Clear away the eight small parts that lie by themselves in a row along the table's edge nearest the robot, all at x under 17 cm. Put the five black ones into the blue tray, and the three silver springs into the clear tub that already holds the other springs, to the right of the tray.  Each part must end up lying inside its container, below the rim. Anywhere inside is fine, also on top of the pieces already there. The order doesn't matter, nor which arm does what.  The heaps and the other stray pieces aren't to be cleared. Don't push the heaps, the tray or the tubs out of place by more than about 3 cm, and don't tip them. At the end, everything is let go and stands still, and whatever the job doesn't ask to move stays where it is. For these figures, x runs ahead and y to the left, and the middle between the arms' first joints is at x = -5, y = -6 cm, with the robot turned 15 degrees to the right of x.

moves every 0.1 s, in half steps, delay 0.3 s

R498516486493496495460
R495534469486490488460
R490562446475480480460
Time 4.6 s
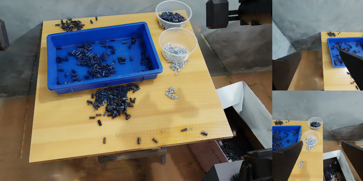C556 R563606382488563577599500516086 L412606359490562578599500512085

R489576431468472475478
R488588421464466472500
R487592419464464472500
R487594419464460474500
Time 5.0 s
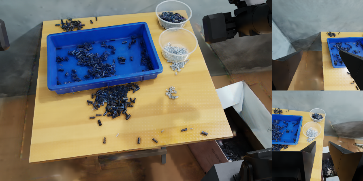C556 R561614375487573567596493525028 L412606359490562578599500512085

R486594421463458476500
R488592423465458476500
R488592423467456479500
R490596425467454479500
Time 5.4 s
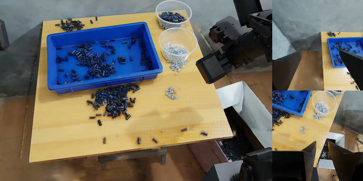C556 R559633358488590543584486552026 L412606359490562578599500512085

R489598427467452479500
R492590438472458483500
R492582448476464486500
R495566467485476492500
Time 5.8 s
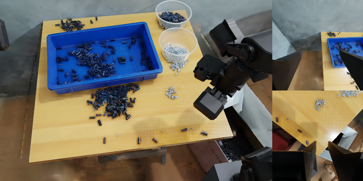C556 R556651343493598517562491578026 L412606359490562578599500512085

R497550481491484494500
R499526492496494497500
R500508498
hold
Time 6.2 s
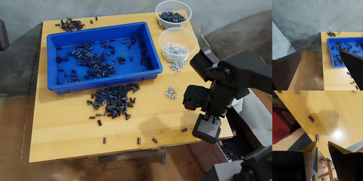C556 R555667334499600501542499591026 L412606359490562578599500512085

hold
hold
hold
R498502498
